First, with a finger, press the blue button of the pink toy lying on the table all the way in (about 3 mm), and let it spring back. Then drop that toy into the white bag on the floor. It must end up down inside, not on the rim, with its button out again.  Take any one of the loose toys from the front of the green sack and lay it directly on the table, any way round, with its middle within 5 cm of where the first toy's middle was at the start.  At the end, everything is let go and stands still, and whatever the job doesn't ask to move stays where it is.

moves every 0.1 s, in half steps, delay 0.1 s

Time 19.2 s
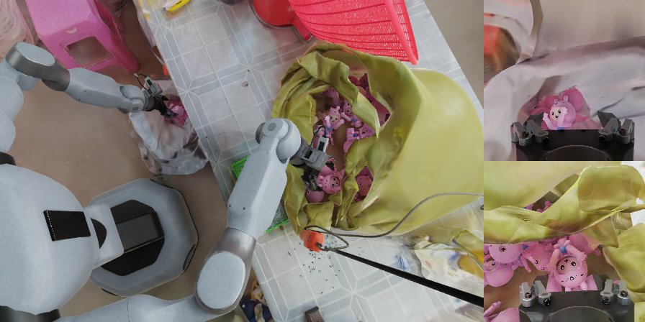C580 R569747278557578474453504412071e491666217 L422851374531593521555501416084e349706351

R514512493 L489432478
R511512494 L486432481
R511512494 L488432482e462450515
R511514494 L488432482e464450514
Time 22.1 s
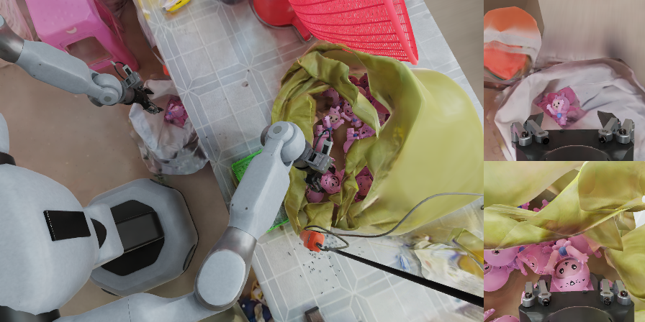C580 R570749277556578473452504412060e491667217 L416816368532593520554500416084e335676361

R459426527
R447424541
R442440543503494499490
R445454540
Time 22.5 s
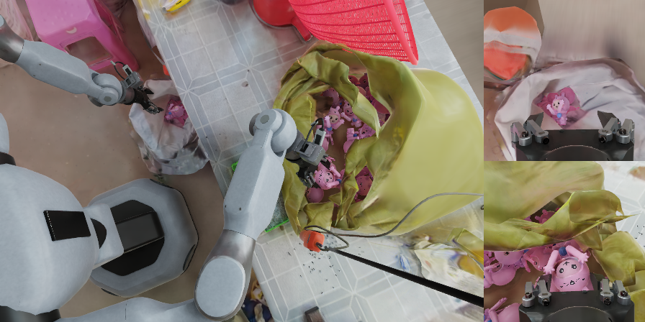C580 R562735280556578471451503413060e492660215 L416816368532593520554500416084e335676361

R441472539500480504490
R437480544501464509490
R434490540503462510490
R432498541503464510490
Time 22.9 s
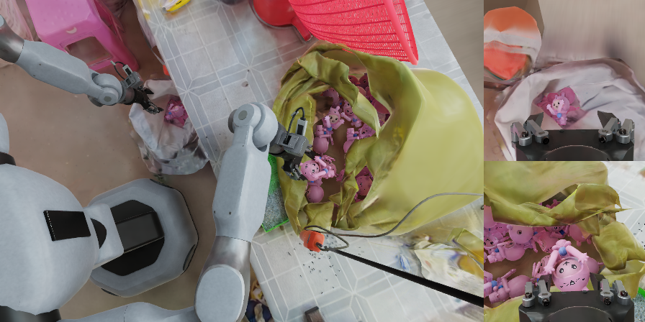C580 R550731285556580479464501407060e493656212 L416816368532593520554500416084e335676361

R431502543501464509490
R432504541501466509490
R430504541503466510490
R430504539503466510490
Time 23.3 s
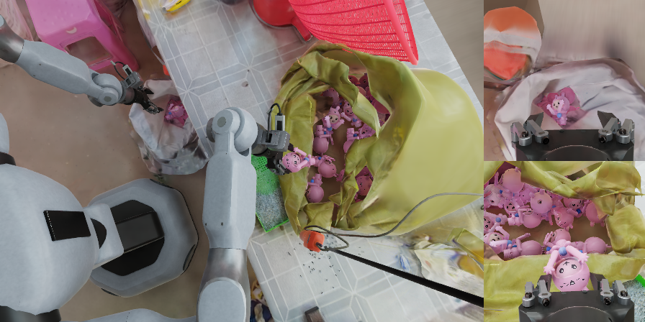C580 R537732291553584491486499401060e494655208 L416816368532593520554500416084e335676361

R430506539503466510490
R430506539503466510490
R429508536501468509490
R427508537501468509490
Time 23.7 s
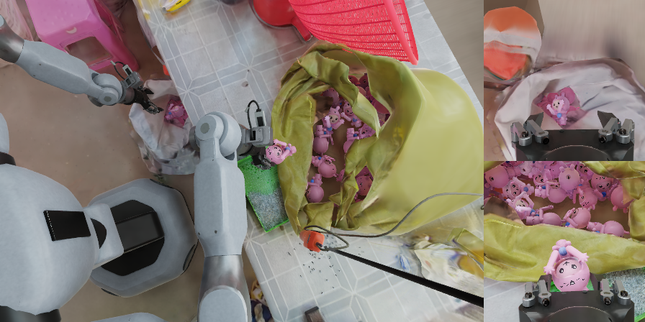C580 R524734297548588503508499400060e495656205 L416816368532593520554500416084e335676361

R426510539502466512490
R427510537502466512490
R433518533502464512490
R433526533502462512490
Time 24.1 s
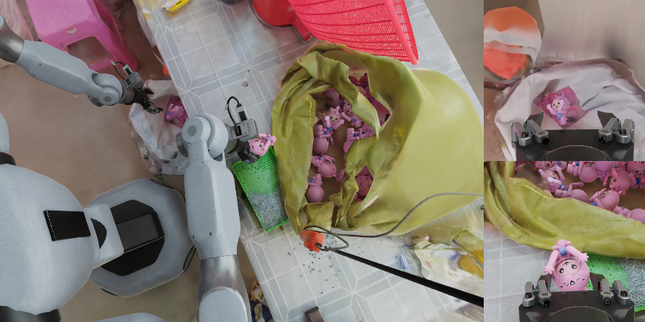C580 R511736304540591513531500405060e495657205 L416816368532593520554500416084e335676361

R440538525501474509490
R443546522500482506490e496542511
R451556521500488504490e492552514
R458554518503494503490
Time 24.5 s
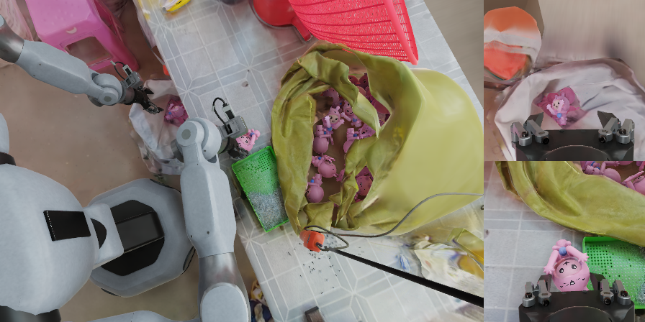C580 R501745308533593518546501411060e495662205 L416816368532593520554500416084e335676361

R472534515
R479530509
R485528511
R484532508
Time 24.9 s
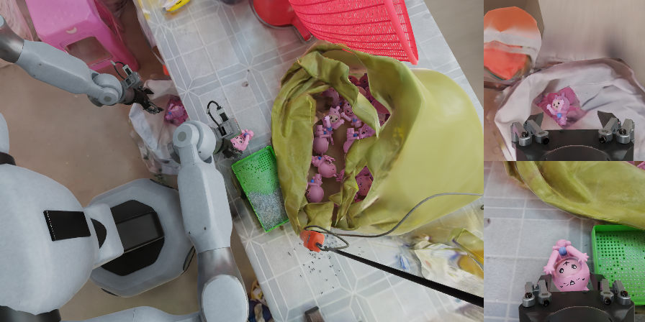C580 R498752309532593519546502411060e494668207 L416816368532593520554500416084e335676361

R485524509
R488518508
R491514507
R491512507
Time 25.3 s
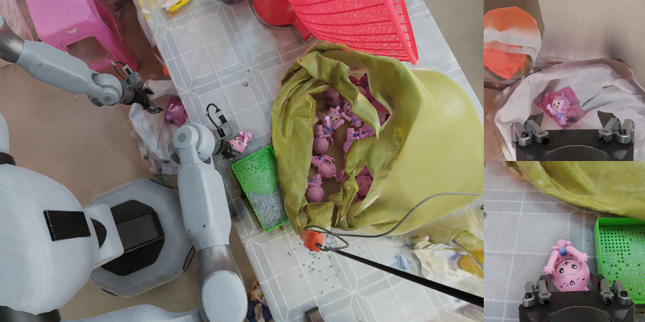C580 R497757309532593519546502411060e493670208 L416816368532593520554500416084e335676361

R491510507
R490510509
R490510509
R491510507
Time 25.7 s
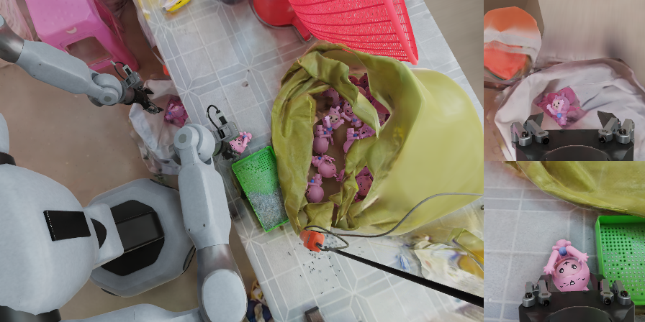C580 R497760309532593519546502411060e493671208 L416816368532593520554500416084e335676361

R493506508
R491502507
R491502507
R491502505
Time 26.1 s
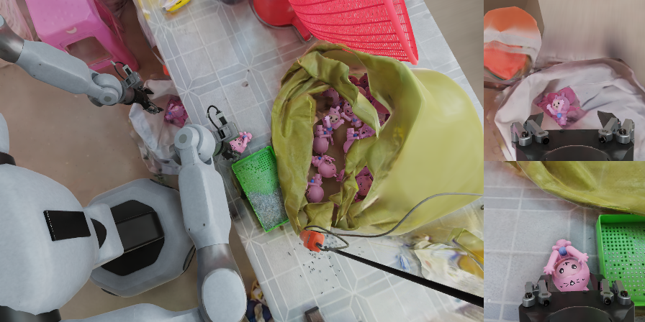C580 R497760310532593519546502411060e493672208 L416816368532593520554500416084e335676361

R490500504
R489500506
R491500505
R494500504
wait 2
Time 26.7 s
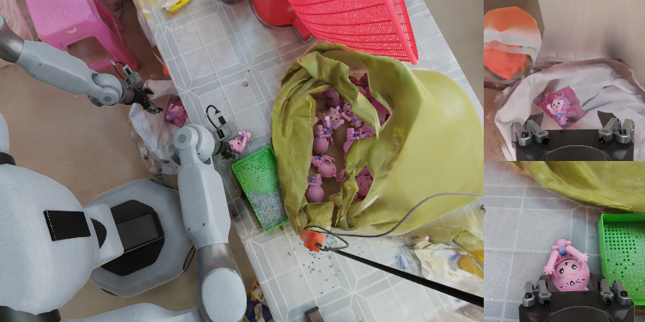C580 R496761310532593520547503412060e492672208 L416816368532593520554500416084e335676361

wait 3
R500500500500500500516
R500500500500500500516
R500500500500500500513
hold
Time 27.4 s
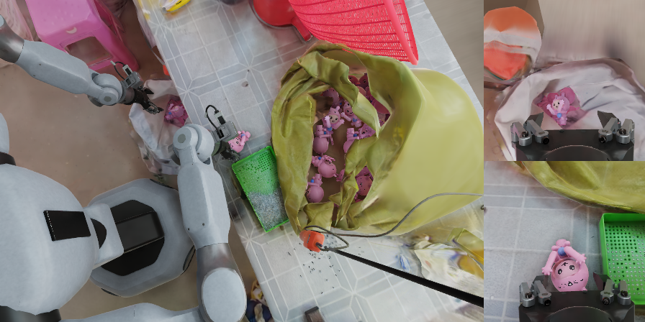C580 R496761310531593520547503412073e492672208 L416816368532593520554500416084e335676361

hold
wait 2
R493480495
R487460490
R485430490
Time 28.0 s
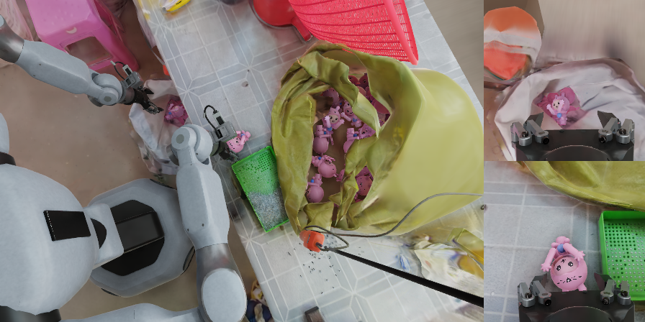C580 R494759309531593519548502412075e493671208 L416816368532593520554500416084e335676361

R481414488
R478404489
R477402488
R489438496
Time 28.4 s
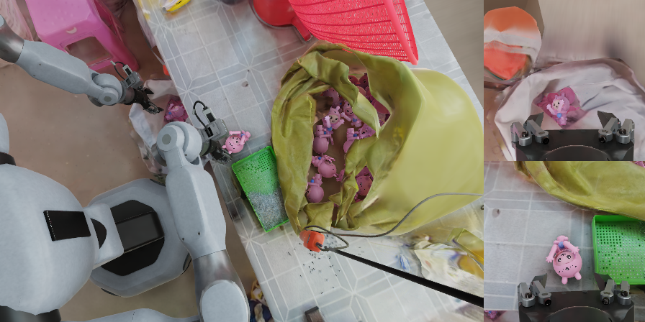C580 R489743306531593519547502412075e494664206 L416816368532593520554500416084e335676361

R499476502
R503498497
R503498497
R503498497
R504498500
R503498499
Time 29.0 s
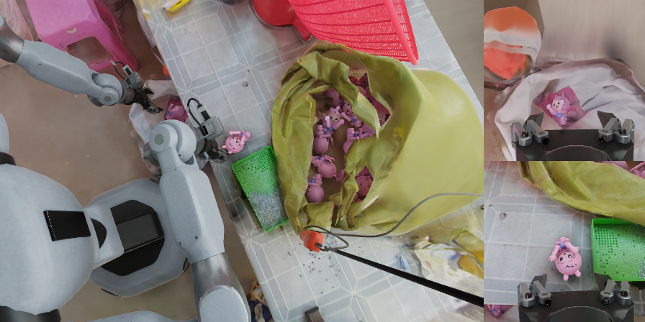C580 R488738306531593520548503412075e495661205 L416816368532593520554500416084e335676361

hold
hold
hold
hold
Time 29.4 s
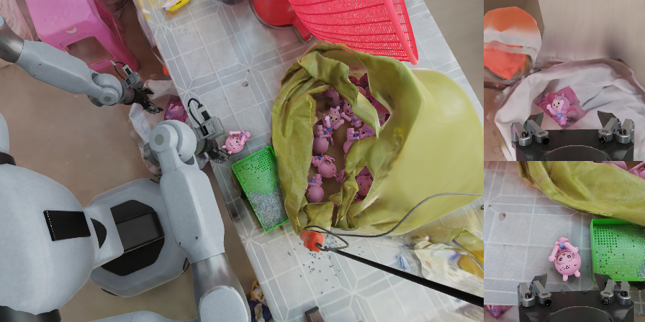C580 R488738306531593520548502412075e495661205 L416816368532593520554500416084e335676361

hold
hold
hold
hold
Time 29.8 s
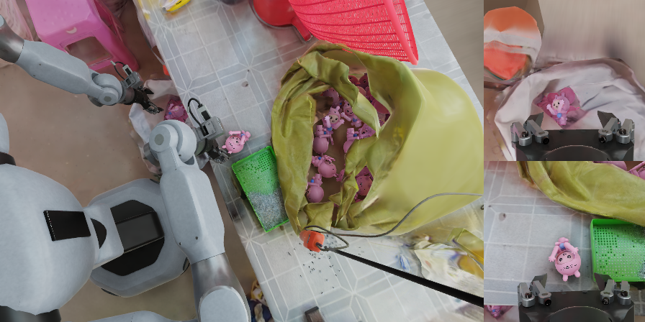C580 R488737306531593520548503412075e495661205 L416816368532593520554500416084e335676361

hold
hold
hold
hold
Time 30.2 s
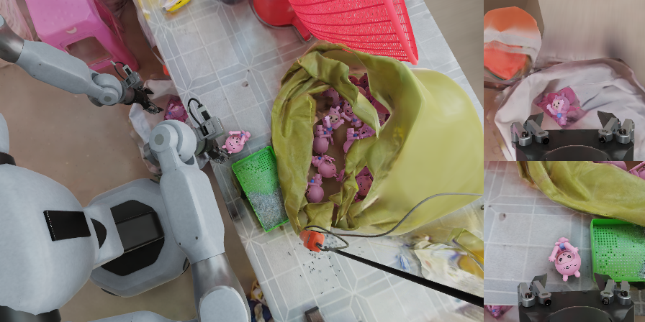C580 R488737306531593520548503412075e495661205 L416816368532593520554500416084e335676361

done
